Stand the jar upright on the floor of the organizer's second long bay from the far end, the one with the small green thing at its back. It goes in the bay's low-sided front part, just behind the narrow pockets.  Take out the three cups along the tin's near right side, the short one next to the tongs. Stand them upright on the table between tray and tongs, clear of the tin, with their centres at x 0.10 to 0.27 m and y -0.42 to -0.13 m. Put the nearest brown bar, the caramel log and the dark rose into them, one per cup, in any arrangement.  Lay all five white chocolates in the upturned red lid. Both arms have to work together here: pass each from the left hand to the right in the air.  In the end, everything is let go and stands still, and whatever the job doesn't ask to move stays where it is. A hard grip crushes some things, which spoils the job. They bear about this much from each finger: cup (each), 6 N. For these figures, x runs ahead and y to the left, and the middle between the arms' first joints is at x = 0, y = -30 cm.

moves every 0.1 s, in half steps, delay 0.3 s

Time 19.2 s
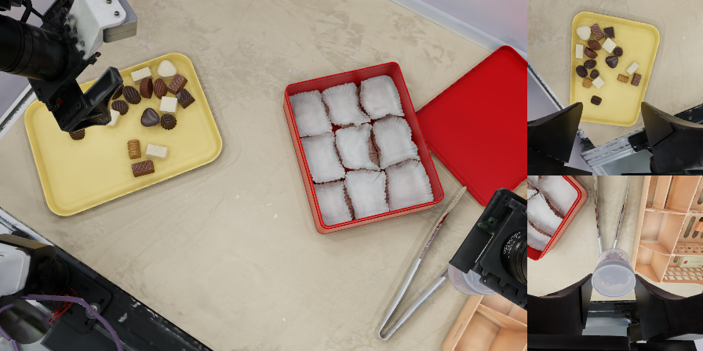C575 R570650259518596523583498445057 L442649320542588524552499415088

R570488506507496503490
R574488505507494503490
R568490507507494503490
R574492505507494503490
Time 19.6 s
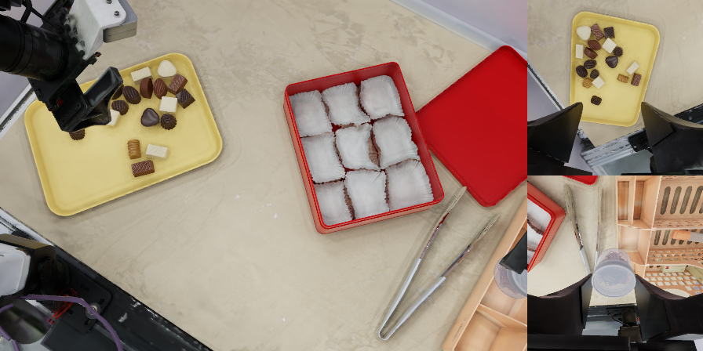C575 R584650258519596521580497441057 L442649320542588524552499415088

R576492504507494503490
R568490507508494502490
R573492504507494500490
R570492503507494500490
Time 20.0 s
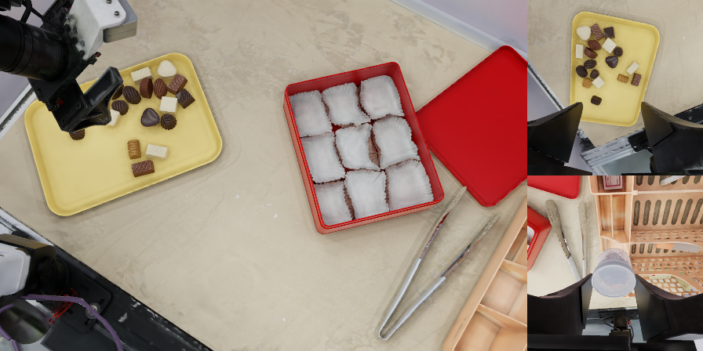C575 R597651257519596521580498440057 L442649320542588524552499415088

R567490505508494502490
R546488506508494502490
R536488505507494503490
R526486507507494503490
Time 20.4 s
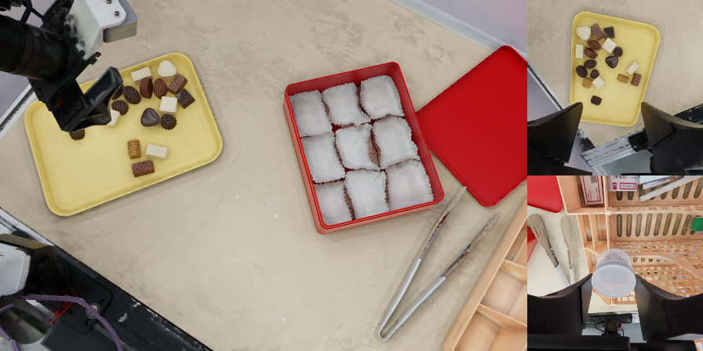C575 R609653257519596521580498440057 L442649320542588524552499415088

R527484509508494502490
R528488506508496502490
R524486504508498502490
R520486506508498502490
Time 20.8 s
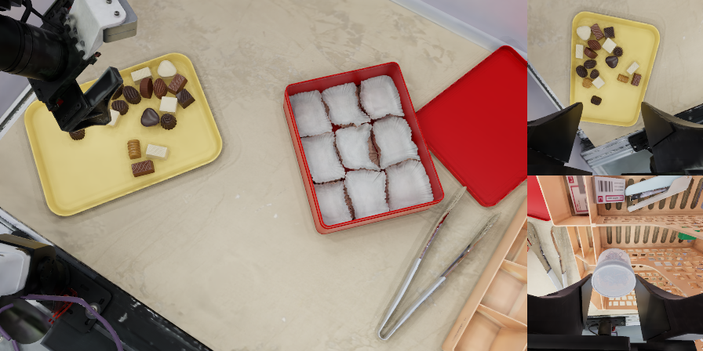C575 R616653256518596522581498441057 L442649320542588524552499415088

R517484508508498502490
R516484507508498502490
R517486508508498502490
R513486506508498502490
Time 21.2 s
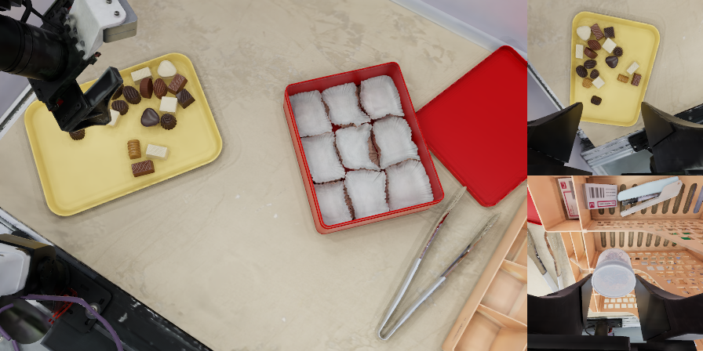C575 R620654256518596522581498442057 L442649320542588524552499415088

R507486507507498500490
R503484508507498500490
R499482510507498500490
R499482510508498502490
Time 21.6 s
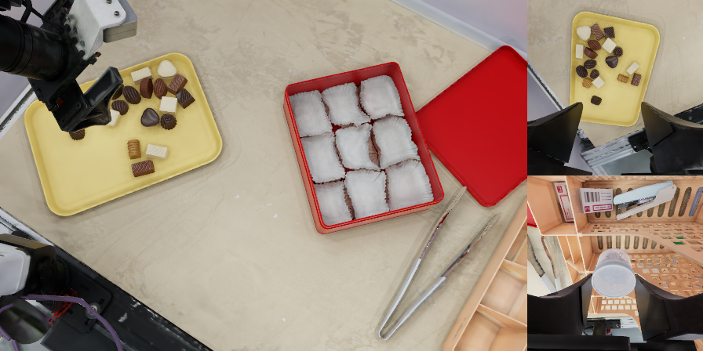C575 R622654256518596522581498442057 L442649320542588524552499415088

R499482510508498502490
R500486507507498500490
R500492504
hold
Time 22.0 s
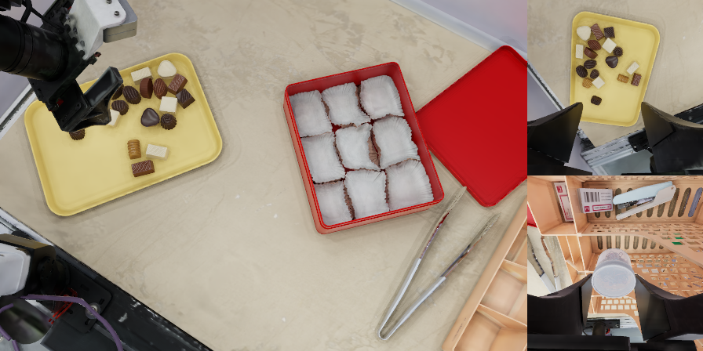C575 R622654256518596523581499442057 L442649320542588524552499415088

hold
hold
hold
hold
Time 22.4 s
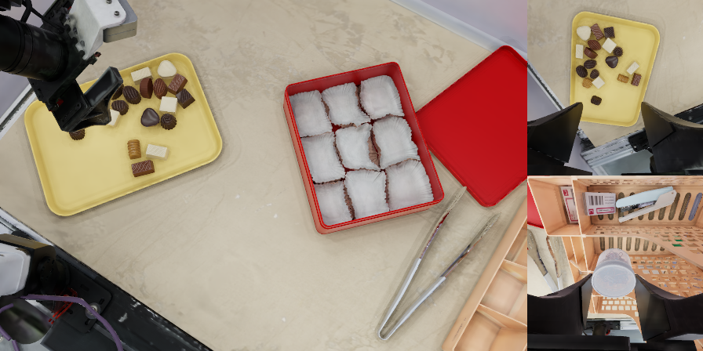C575 R622653257517595525582500443057 L442649320542588524552499415088

hold
R501518497
R501540494
R501558494
R503556498
R510542508507500493490
R512534511510500489490
